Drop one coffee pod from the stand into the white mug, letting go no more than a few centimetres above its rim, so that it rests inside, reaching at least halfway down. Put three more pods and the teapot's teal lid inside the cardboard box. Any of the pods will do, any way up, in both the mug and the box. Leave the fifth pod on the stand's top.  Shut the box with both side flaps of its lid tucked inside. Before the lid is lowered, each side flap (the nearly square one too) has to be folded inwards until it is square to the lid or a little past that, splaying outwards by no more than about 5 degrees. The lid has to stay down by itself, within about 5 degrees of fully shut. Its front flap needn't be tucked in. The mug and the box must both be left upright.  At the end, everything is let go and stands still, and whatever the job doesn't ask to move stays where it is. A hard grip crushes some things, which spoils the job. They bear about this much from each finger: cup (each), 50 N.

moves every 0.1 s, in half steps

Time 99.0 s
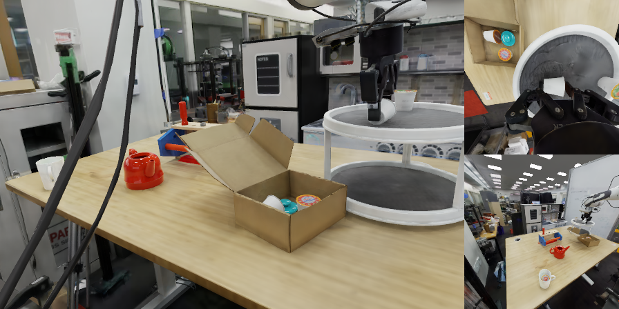C517 R574532407507600504568492573056e463452349

R495492497500500500460
R495492497500500500460
R496496498500500500460
R498500499500500500460
R501502498500500500460
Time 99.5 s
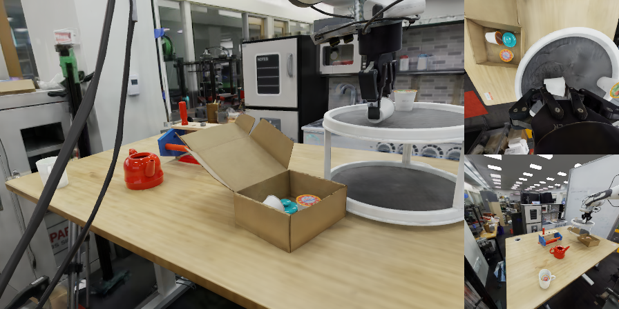C517 R573531406507600505569492572044e462450348

hold
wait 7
R498472499
R496444496498498499490
R472424484494488499490
R447414467489480499490
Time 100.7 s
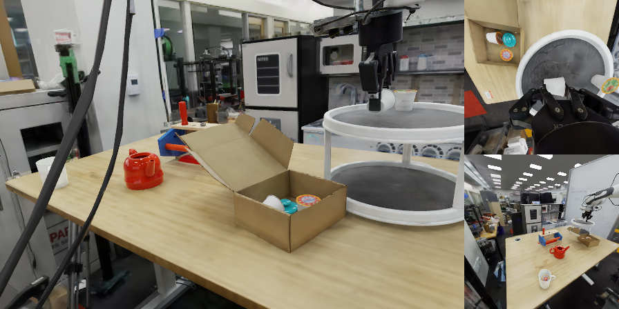C517 R573525406509599506567490573044e460447347

R403438443480464499490
R366468419476452499490
R340494404471444499490
R330510397471440499490
R329526394473440500490
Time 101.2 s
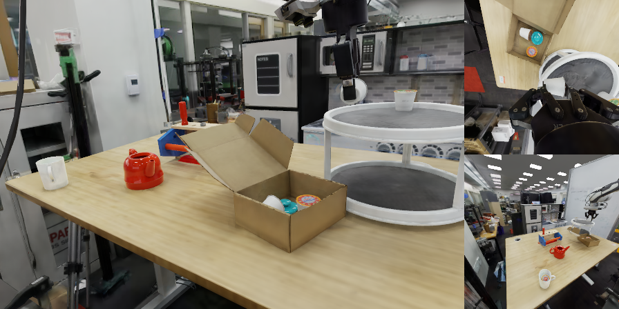C517 R552520396510599493544501590044e445431339

R332536394475440501490
R350564402479444501490
R366586411482448500490
R399612429487460500490
R428628448489468499490
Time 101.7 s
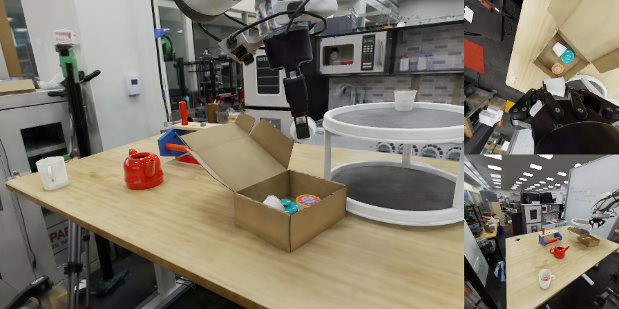C517 R527535381512598484517514598044e431421329

R461612467494480499490
R486592479494486499490
R507552490496490498490
R517524497497494496490
R522504500497494496490
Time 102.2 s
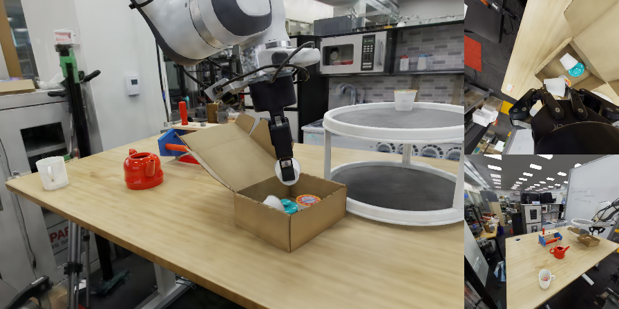C517 R521550378512598484511515598044e432421330

R523496498497494496490
R521496497497496496490
R521496497497496496490
R520496496
R517496497
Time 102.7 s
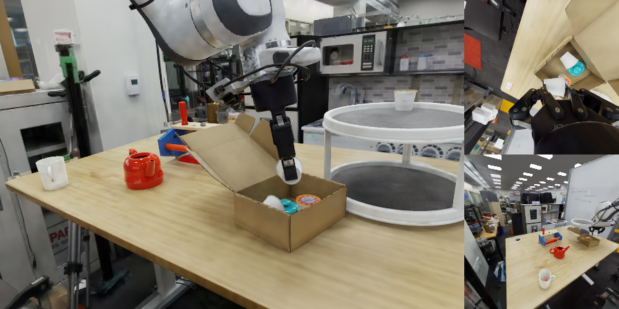C517 R523550378514598483510515598044e432422330

R514498498
R509500500
R504502500
hold
hold
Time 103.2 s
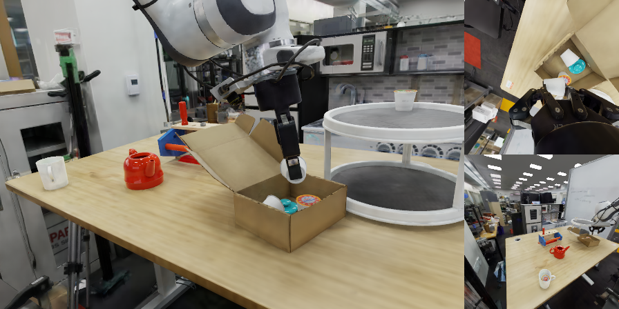C517 R524550378515597483510516598044e433422331

hold
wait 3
R494524499
R490548502
R490580502
R490606502
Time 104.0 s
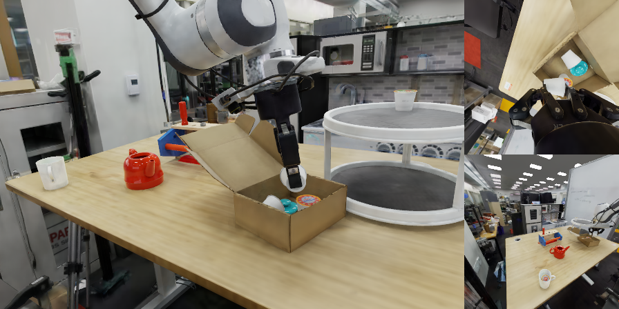C517 R524555378514597482509517598044e435424333

R490604502
R492594503
R494568504
R496548504503506499490
R496528504503506499490
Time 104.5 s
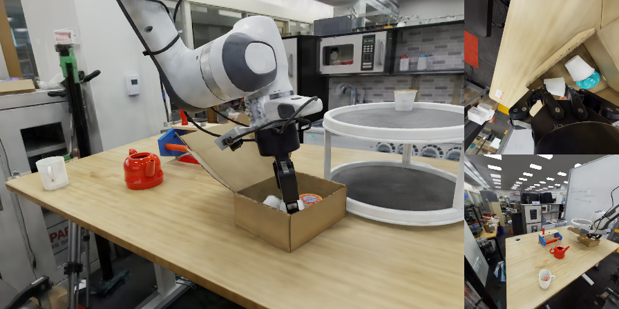C517 R523570377514597481506518598044e441429340

R497514505503508499490
R498506508505508498490
R498504508505508498490
R498504508505508498514
R497504505505508498509
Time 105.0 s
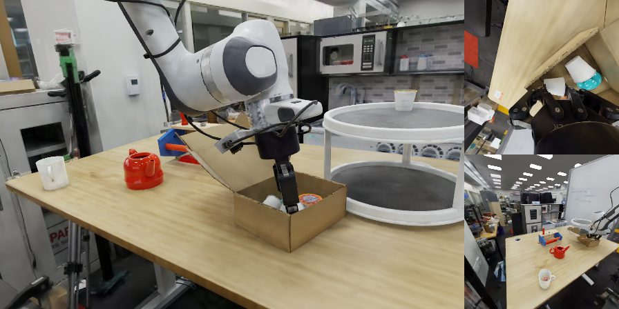C517 R523571377514597481507518598046e441430341

R497504505505508498509
R496504504503506499500
R494504504
R495504502
R495502502
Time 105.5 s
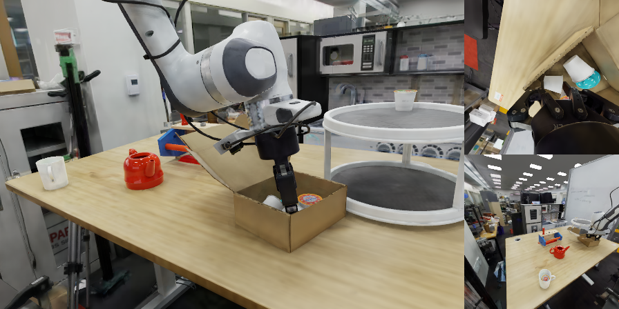C517 R523572378514597482510517598053e441430341

hold
hold
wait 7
R495472506502496501500
R491446513501494503500
R485434530503476508500
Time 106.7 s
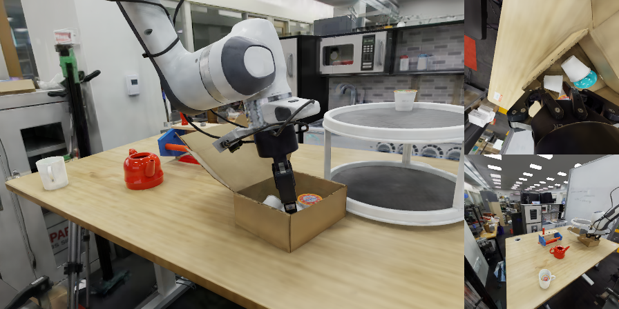C517 R523570380515598484509515598053e441429340

R478428540503458517500
R472430551504434524460
R472432560504418527460
R475438563507410526460
R476442566510408525460
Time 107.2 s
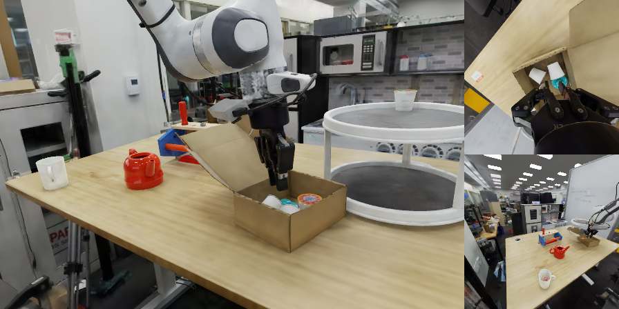C517 R518559392507600495465507594027e438426336

R479452555507422521469
R483460543505434516478
R490474524503458513487
R493484510500474509500
R496488500497486505500
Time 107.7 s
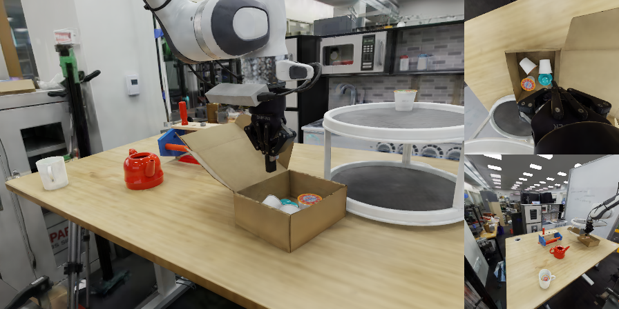C517 R516554400502600501438500579000e438425335

R497490496497492505500
R496492498496494504500
R497492496496494504500
R498492499497496505500
R500494500
